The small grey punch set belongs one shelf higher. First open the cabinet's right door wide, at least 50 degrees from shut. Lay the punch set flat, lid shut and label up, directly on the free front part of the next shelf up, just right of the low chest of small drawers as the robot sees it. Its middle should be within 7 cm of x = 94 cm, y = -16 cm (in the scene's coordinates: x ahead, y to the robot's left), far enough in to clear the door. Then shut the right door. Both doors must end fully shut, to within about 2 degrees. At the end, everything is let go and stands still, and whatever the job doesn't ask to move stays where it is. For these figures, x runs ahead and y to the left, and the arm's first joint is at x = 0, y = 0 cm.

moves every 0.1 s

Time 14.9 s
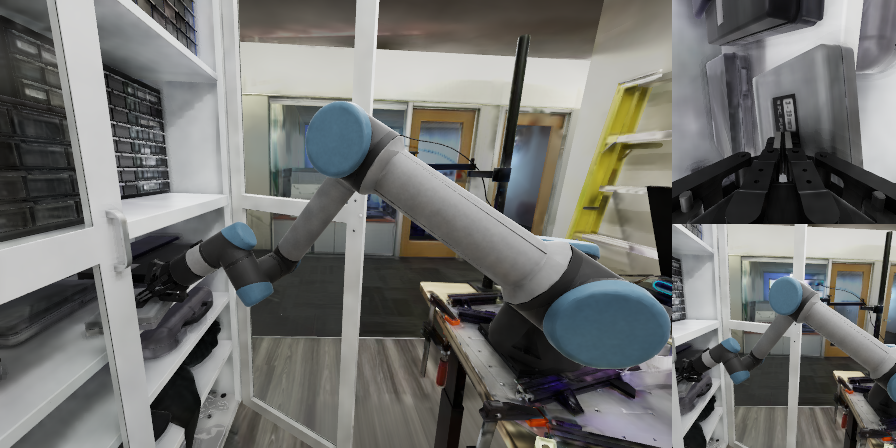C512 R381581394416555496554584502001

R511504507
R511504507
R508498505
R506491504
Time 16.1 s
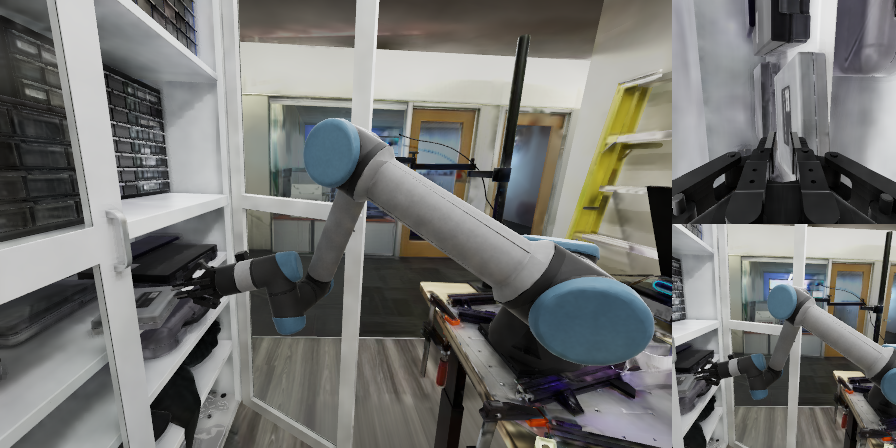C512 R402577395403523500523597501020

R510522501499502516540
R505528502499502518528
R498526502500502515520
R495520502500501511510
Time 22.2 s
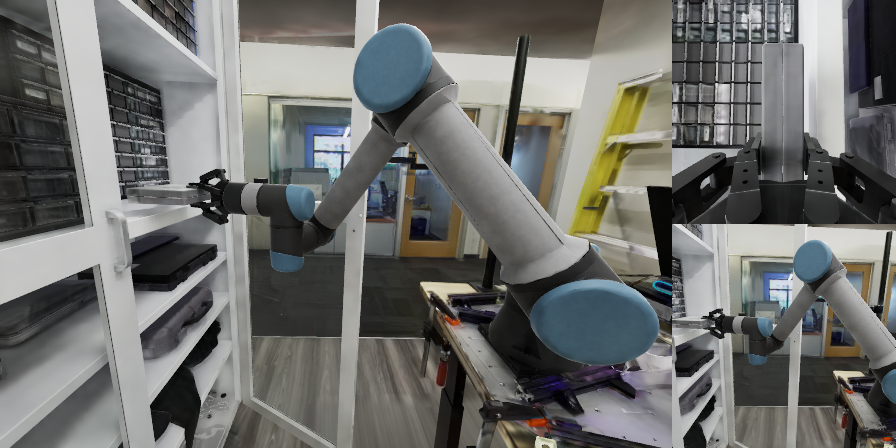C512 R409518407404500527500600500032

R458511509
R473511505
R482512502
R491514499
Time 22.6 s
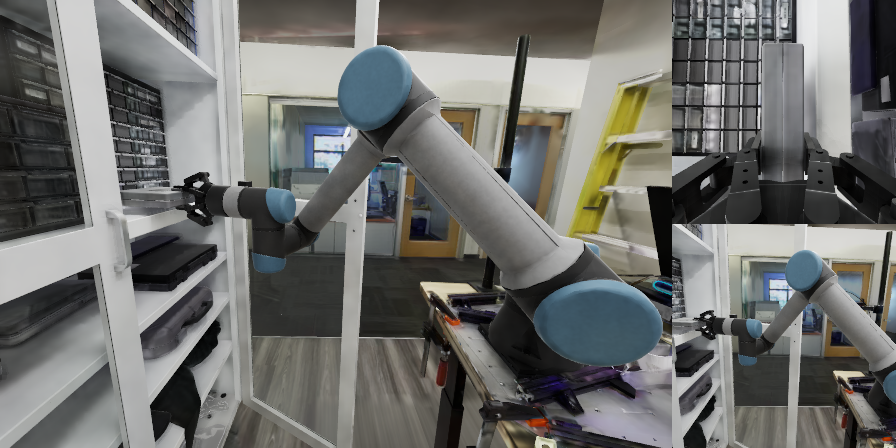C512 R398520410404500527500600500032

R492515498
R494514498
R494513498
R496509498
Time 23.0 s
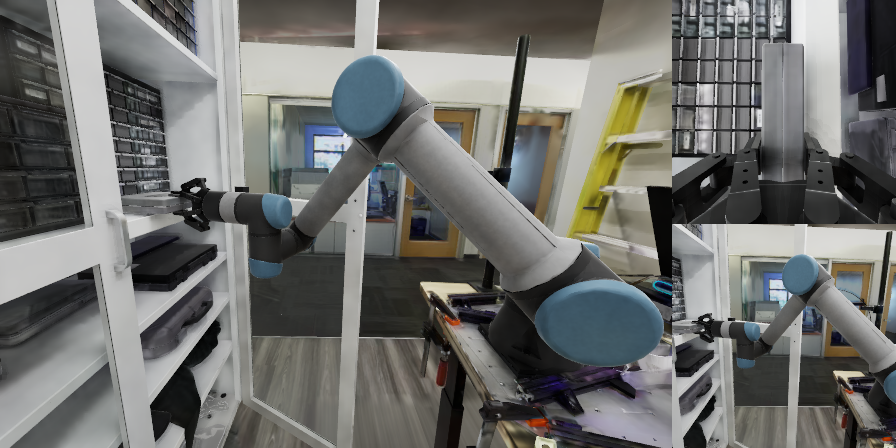C512 R396524410404500527500600500032

R498507498
R499504498
R499504498
R499504498
R499504498
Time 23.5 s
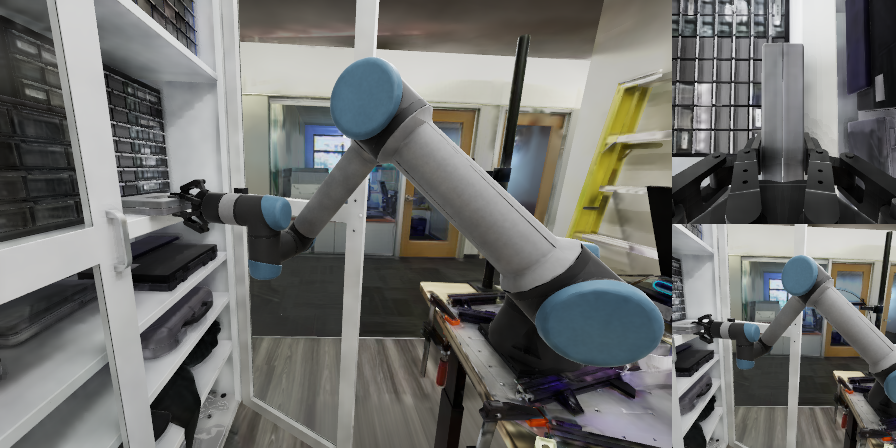C512 R396524410404500527500600500032

R499503499
R500502499
hold
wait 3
R500501500500500500540
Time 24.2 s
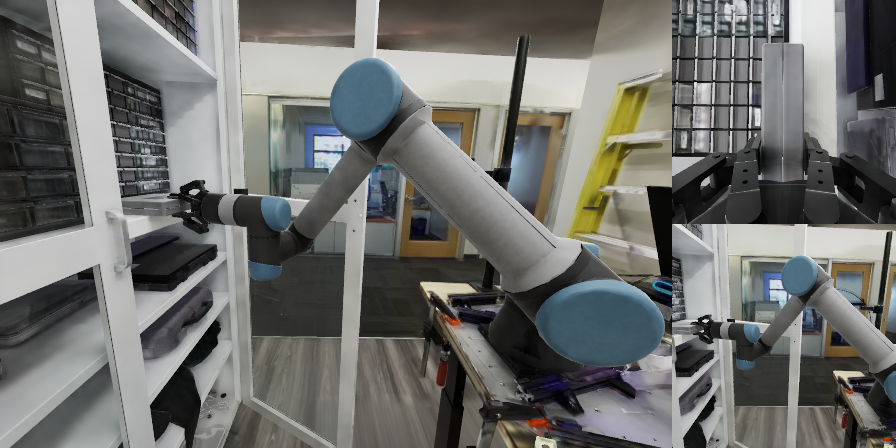C512 R395525409404500527500600500032

R500501500500500500540
R500500500500500500540
R500500500500500500540
R505501500500500500532
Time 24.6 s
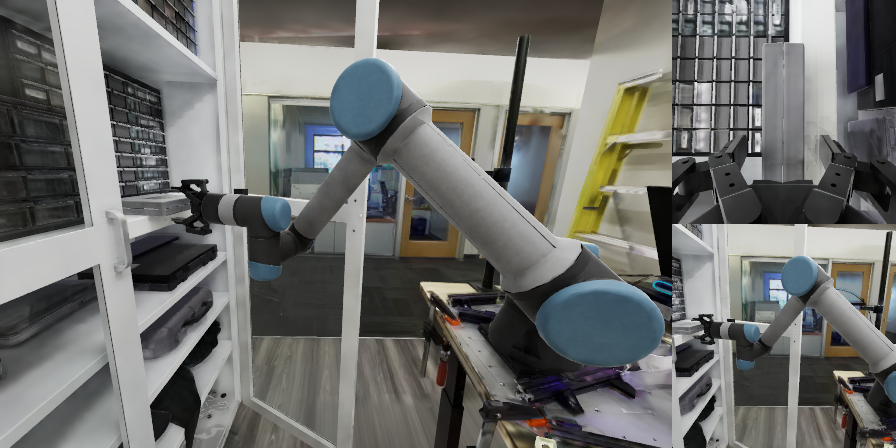C512 R395525409404500527500600500065

R510501501500500500520
R520499501500500500508
R527496502
R523491504499499497500
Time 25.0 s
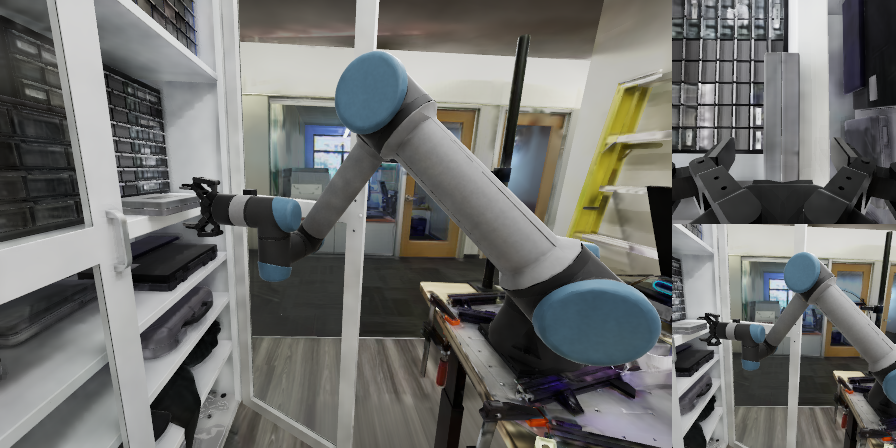C512 R402525409404501527501600500085

R514489506499499495500
R503481509498496490500
R498477511497495487500
R495474512496494485500
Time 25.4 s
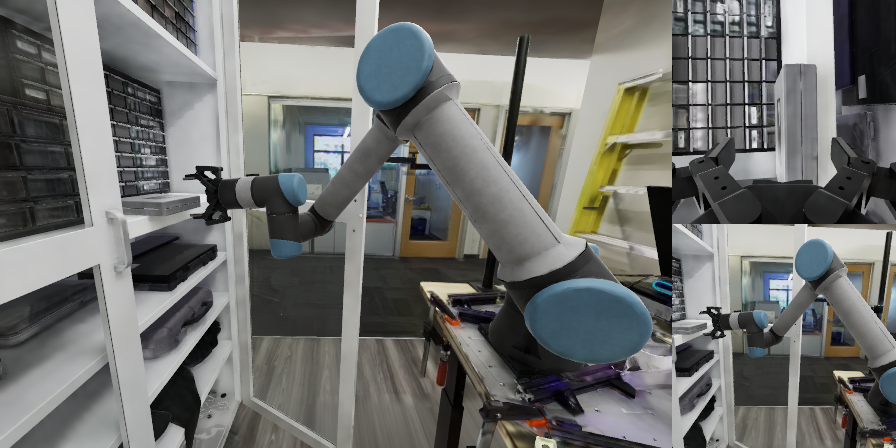C512 R403519412403514521514599497085

R495476511497495486500
R493483508498497491500
R490488506499498495500
R487495503
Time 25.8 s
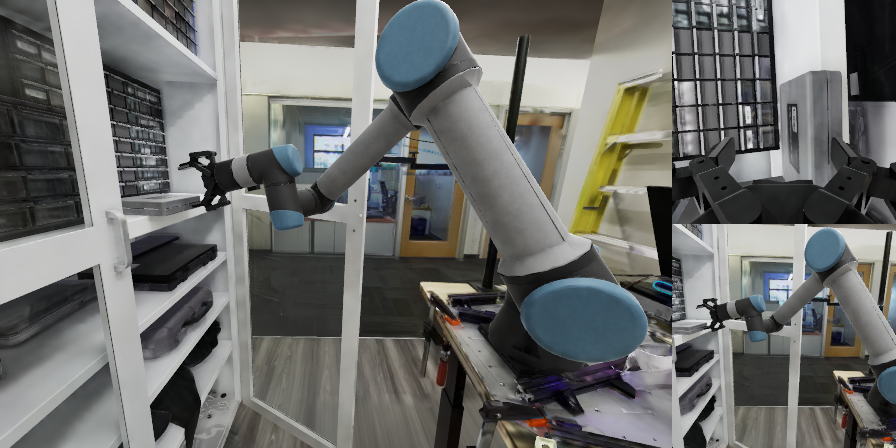C512 R400514414405526517525597495085

R485497502
R480500501
R475500501
R471501500
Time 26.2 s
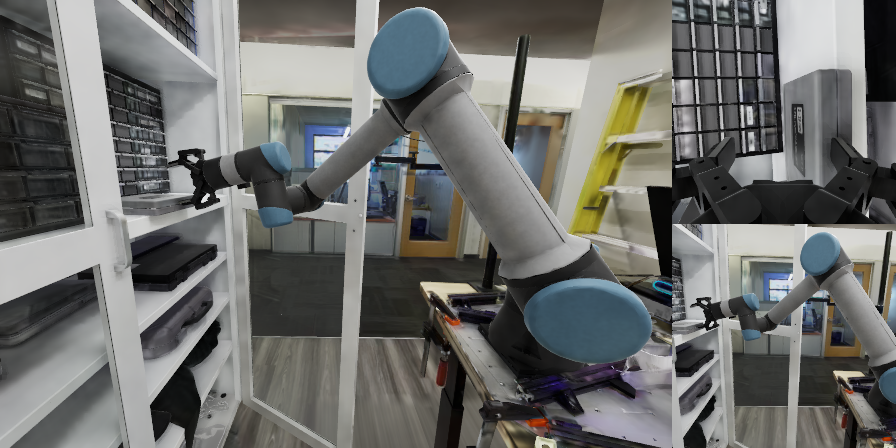C512 R393513414405526517525597496085

R471501499
R472502499
R472502500
R476502500
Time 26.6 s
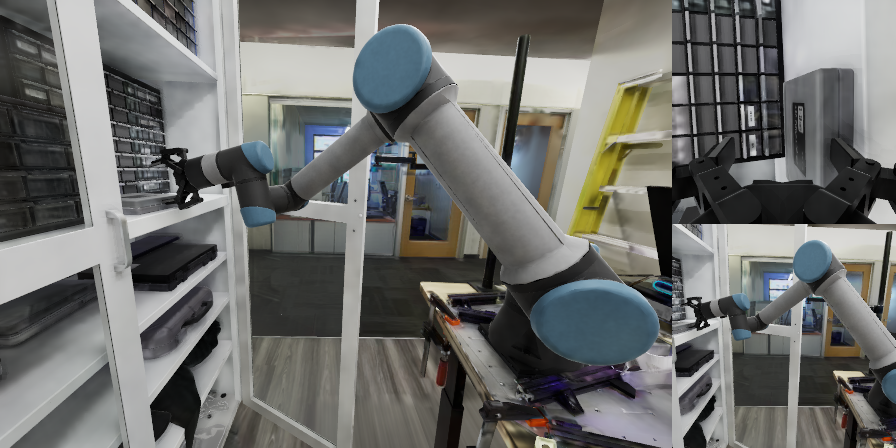C512 R384513414405526517525597496085

R481502500
R491502500
R496502500
R500502501
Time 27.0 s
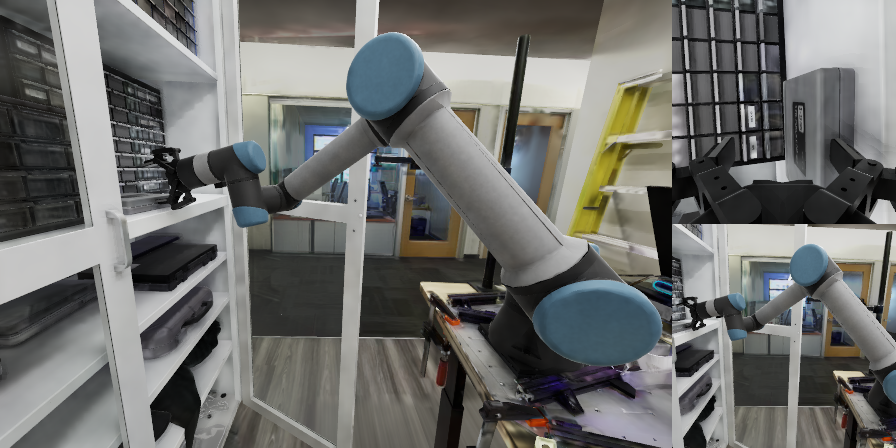C512 R379513413405526517525597496085

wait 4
R505500500
R510499499501500499500
R525496497503501499500
R536492496505501499500
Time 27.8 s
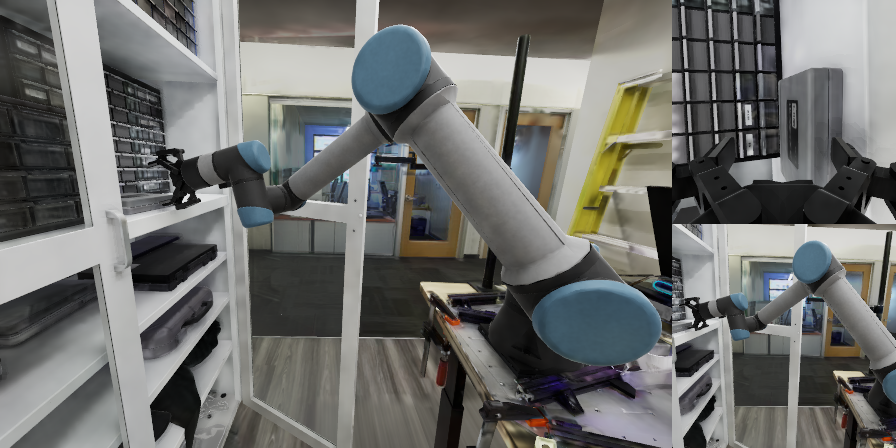C512 R384513412405527517527596497085

R554488495507502499500
R563486494509502498500
R572486494515505494500
R574487495520507491500
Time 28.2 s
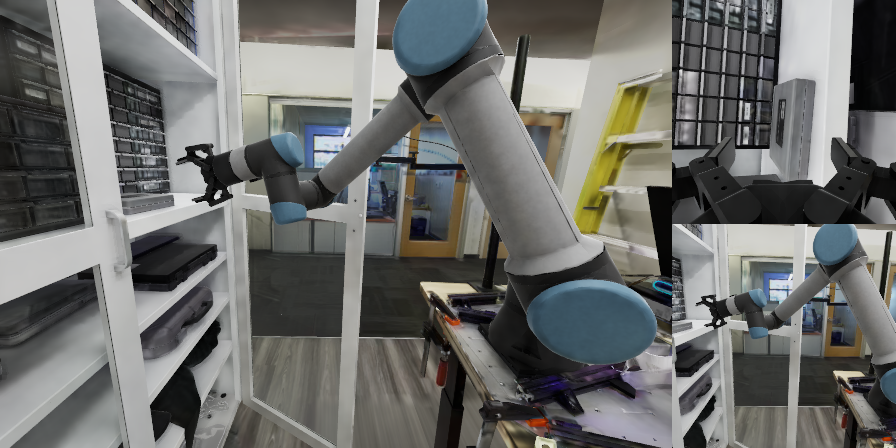C512 R407510410408529525532594509085

R576488496524509488500
R576489495524510488500
R576489493524510487500
R576489493524510488500
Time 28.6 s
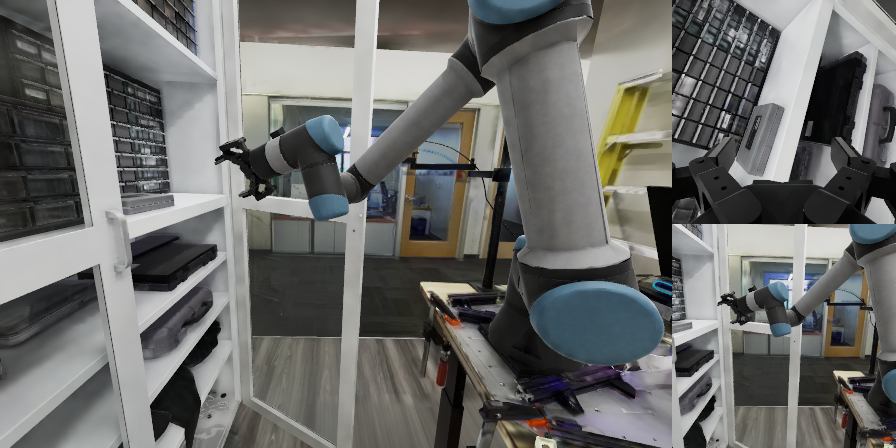C512 R435507408417533545549581531085

R576489494523510487500
R576489497523511488500
R576490502521510486500
R576491507521509486500
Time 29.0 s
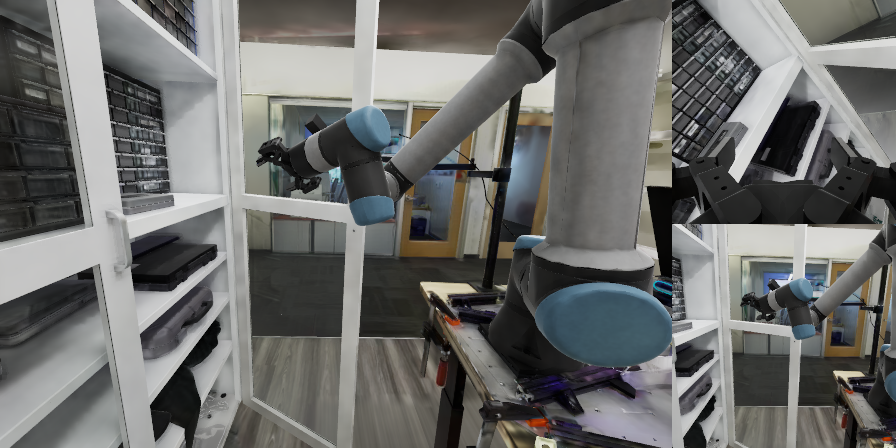C512 R463505408430530564566561544085

R575492514518508484500
R574494520517508484500
R572495527515508483500
R571496531514508483500
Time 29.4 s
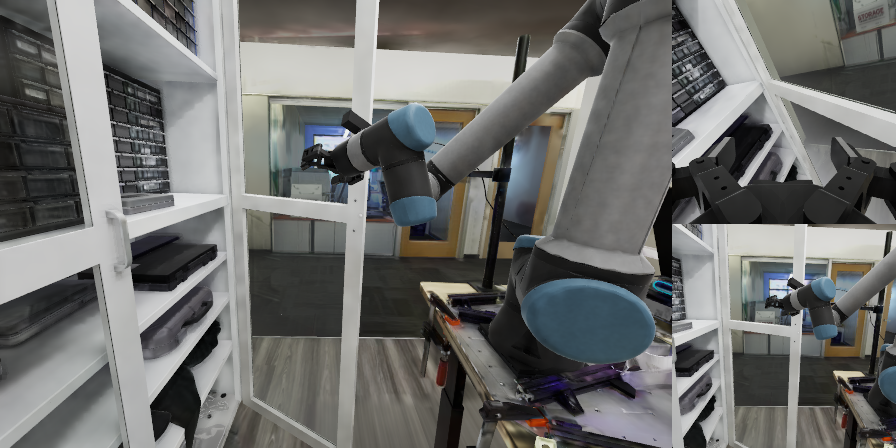C512 R489503416443529577581535547085

R569496533512508482500
R569496533512508482500
R559496529510507485500
R551497527509506487500
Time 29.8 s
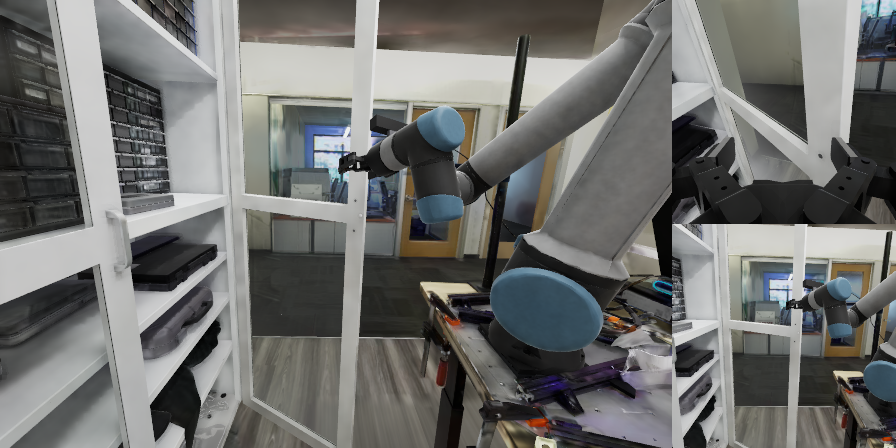C512 R510502427456528585590513542085

R533500527507504491500
R523503529506503492500
R506507532503502496500
R498509534502501497500
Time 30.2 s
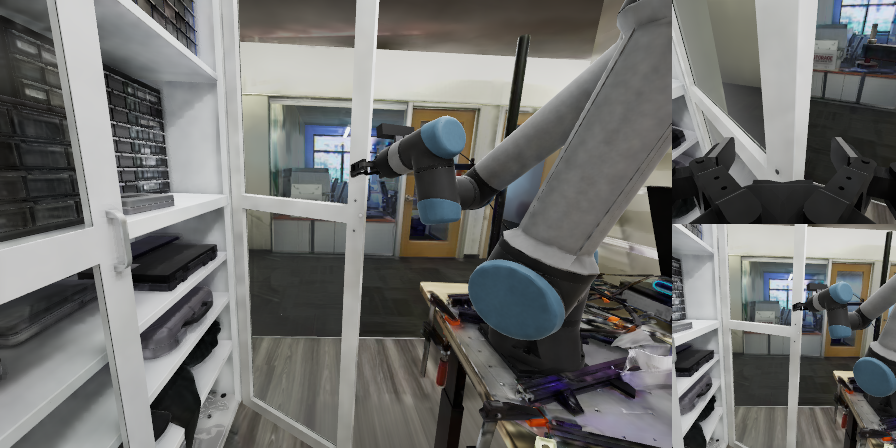C512 R519503437462526589592501539085

R489510535
R487509534
R489506526
R492504519
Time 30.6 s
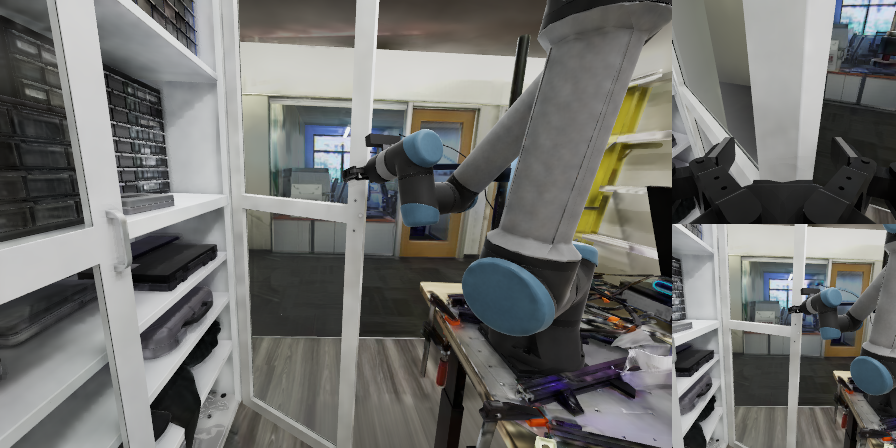C512 R515507450462526589592500539085

R497501509
R499500504
R501498500
R501498500
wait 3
R498499498
R496500496
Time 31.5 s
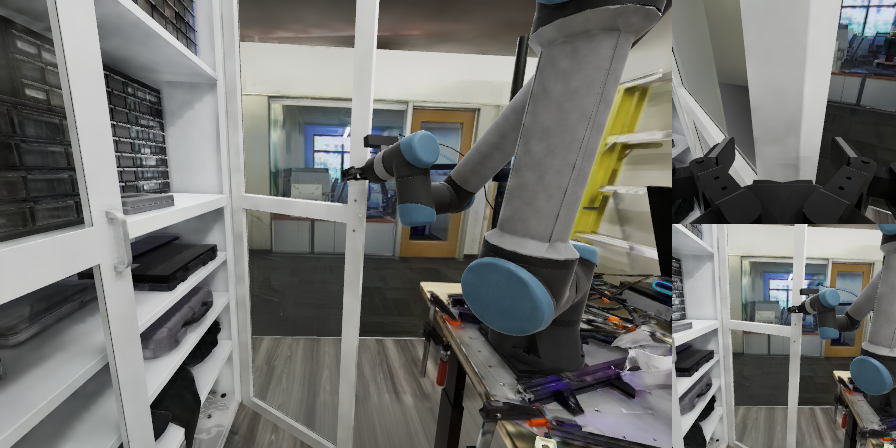C512 R514507451463526589592500539085

R493500494500501500500
R492500493
R492500493
R492501493
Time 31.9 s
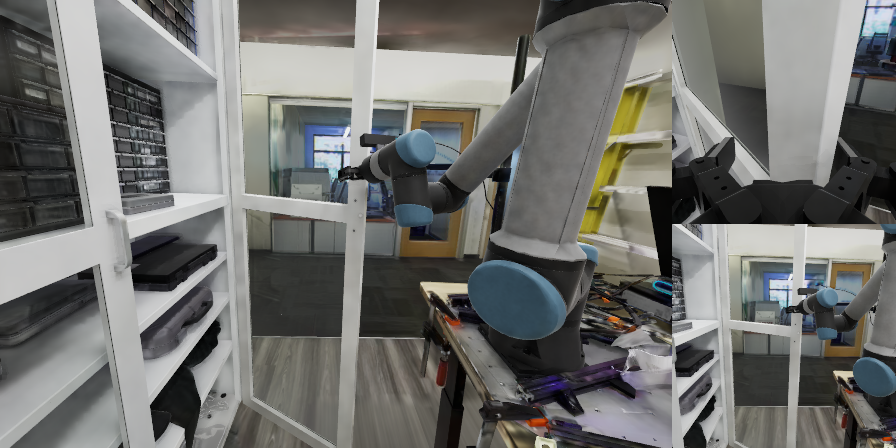C512 R511507448463526589593499538085

R491501491
R490500488499498500500
R489500482499495500500
R487500478500493501500
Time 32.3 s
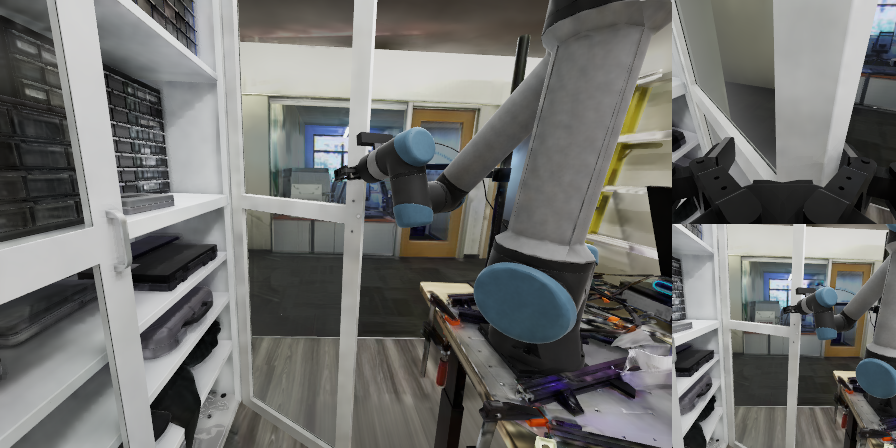C512 R508507444460526588591500541085

R484501471500492501500
R481501468500491500500
R476501460500489500500
R472501455500487500500
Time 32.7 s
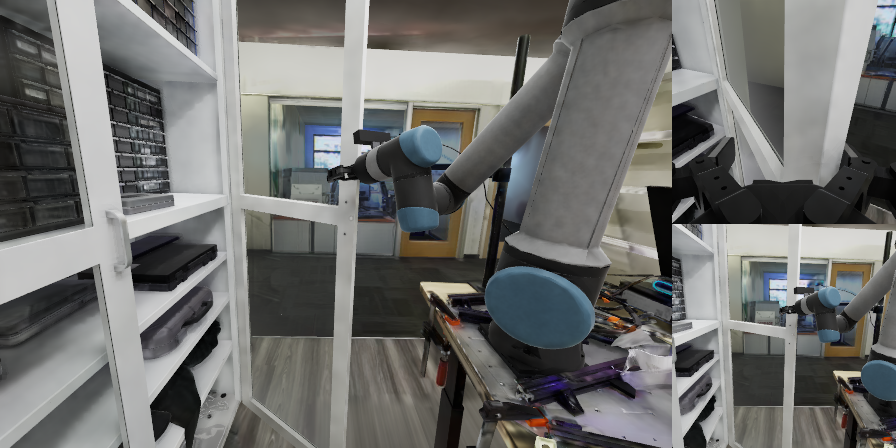C512 R501507432450525583586500551085

R465501447500484500500
R462501444499483500500
R459498444500482500500
R459495447500483500500
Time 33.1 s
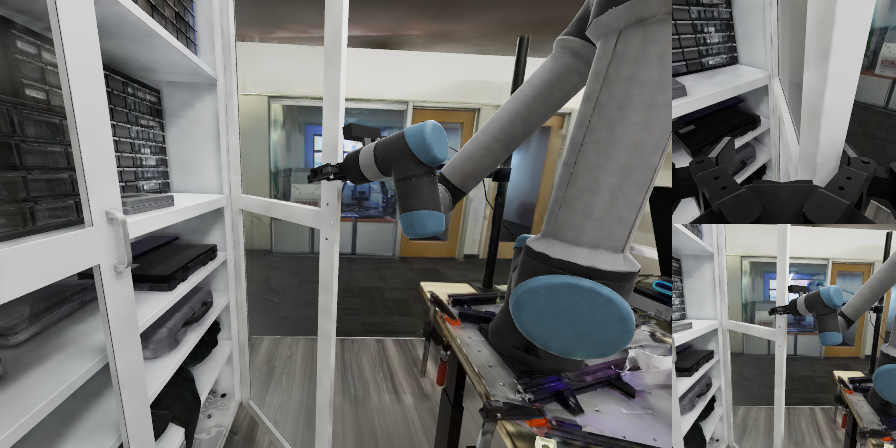C512 R488506412434525571573500568085

R457496450500482499500
R455498450499481499500
R453500452500480500500
R452500453500481500500
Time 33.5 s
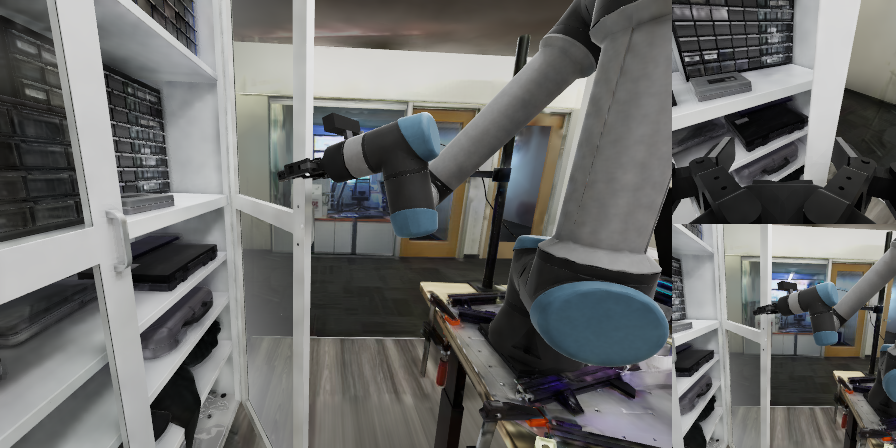C512 R474505397421526555557500582085

R452501457500481500500
R451501460500482500500
R452501465500482500500
R452501467500482500500
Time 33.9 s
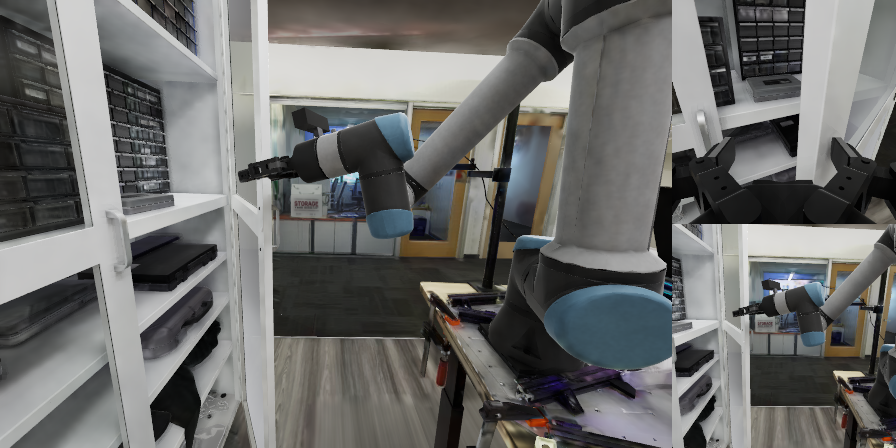C512 R454505381409525534535500594085

R454501471500483499500
R454502474500484499500
R456501478500485499500
R457501480499485500500
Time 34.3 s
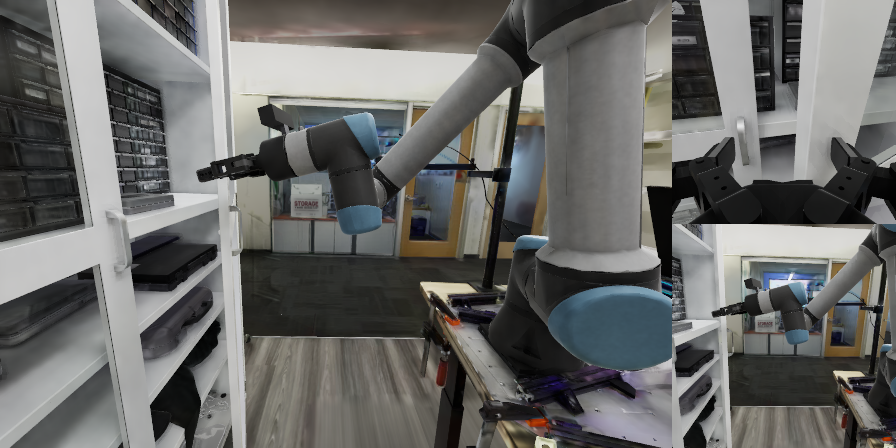C512 R438505372405526515515500599085

R460501483500486500500
R461502486500487500500
R464503489500488500500
R465503491499488500500
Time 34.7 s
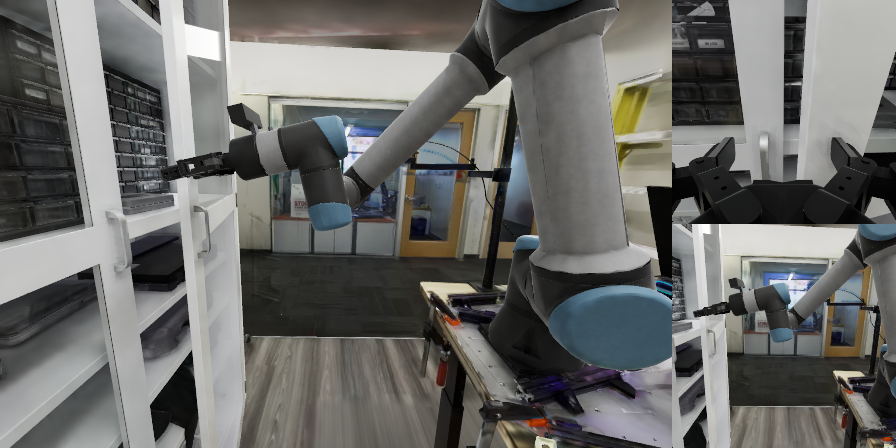C512 R424505367403525498498500600085

R468502493500489499500
R470502495500490499500
R473502496500492499500
R475503497500492500500
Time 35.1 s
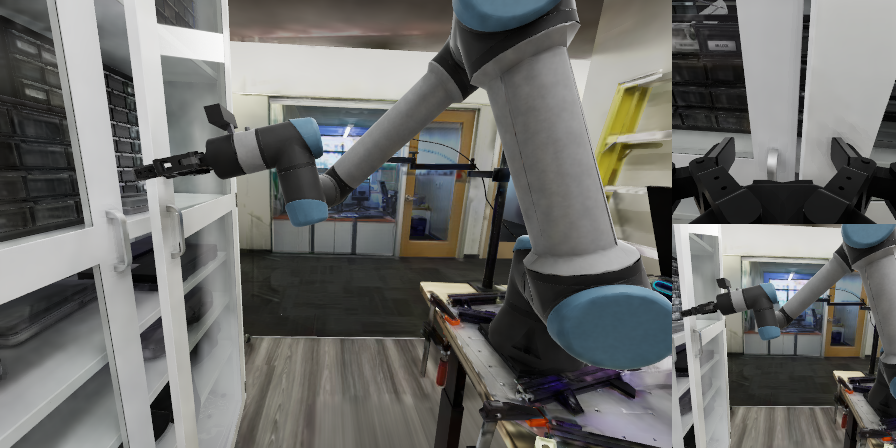C512 R413505365404526487486500599085

R477502498500493500500
R479502498500493500500
R483502499500495499500
R486503499500496499500
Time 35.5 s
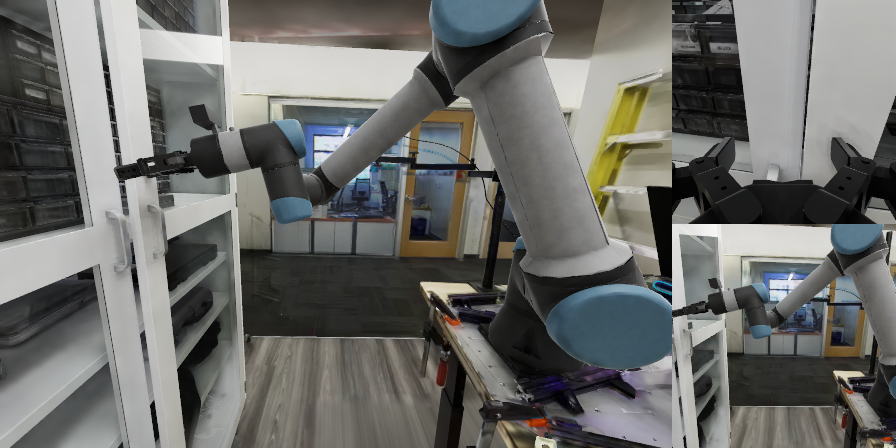C512 R406505364406526479478500598085

R488502500500497500500
R489502500500497500500
R489502500500497500500
R489503500500497499500
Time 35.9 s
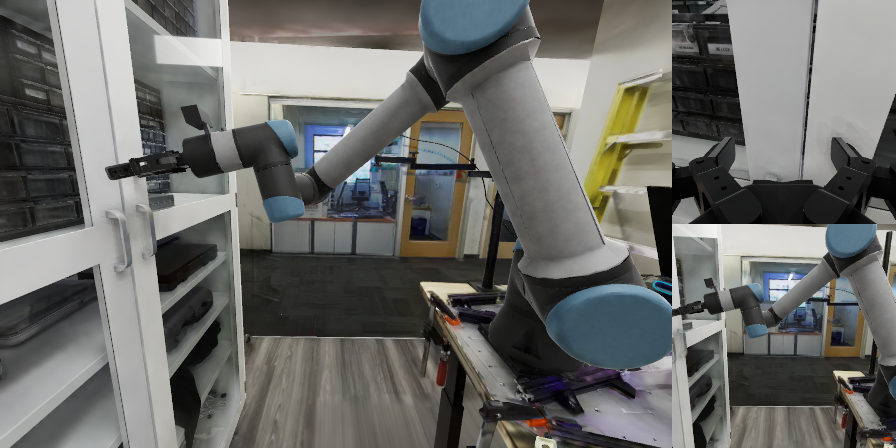C512 R403505364406526475475500597085

R497503501
R506502501
R524502501
R537500501
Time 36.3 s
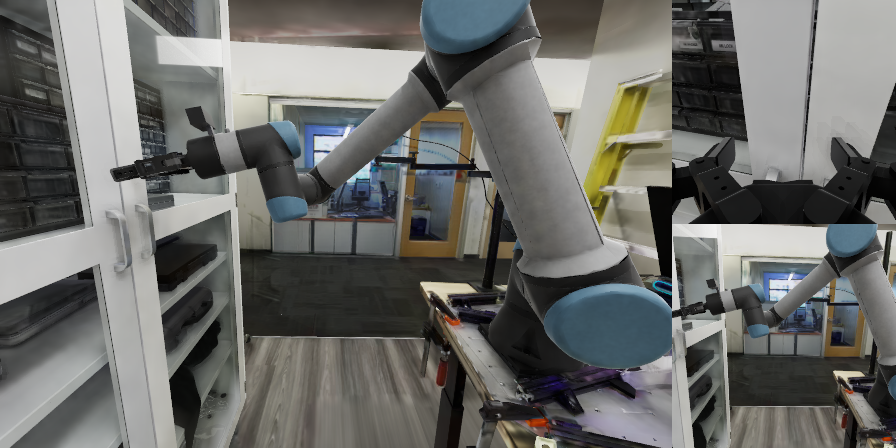C512 R407505364407526474473500596085

R546500502
R547499502
R536500501
R525499501
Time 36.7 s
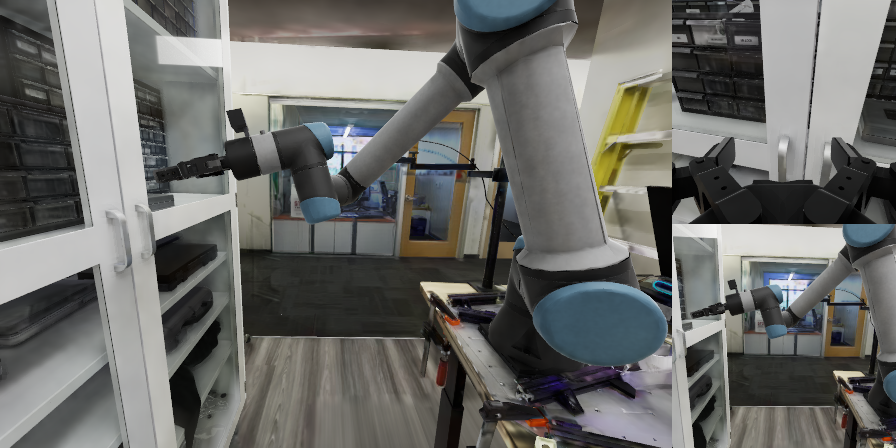C512 R422505365407526474473500596085

R510499500
R505499500
hold
hold
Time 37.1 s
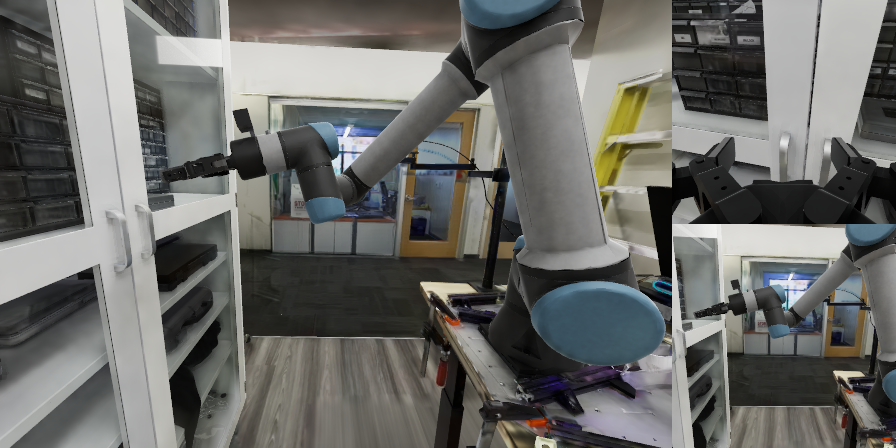C512 R423505365407526474473500596085

hold
hold
hold
hold
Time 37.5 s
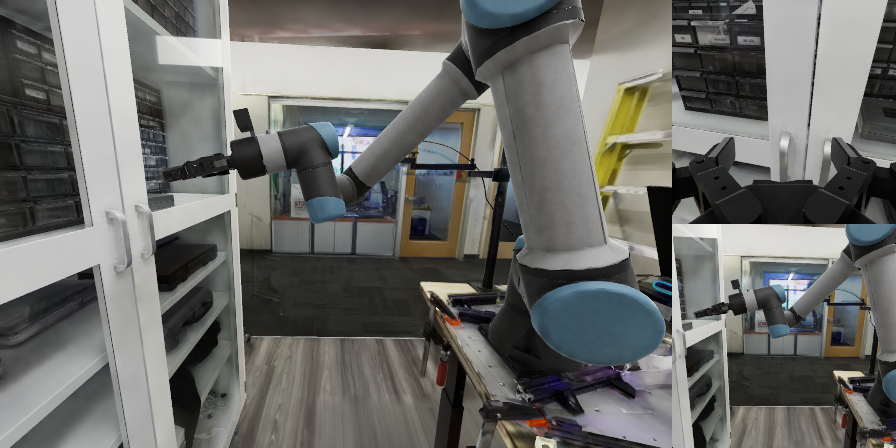C512 R424505365407526474473500596085

hold
hold
hold
hold
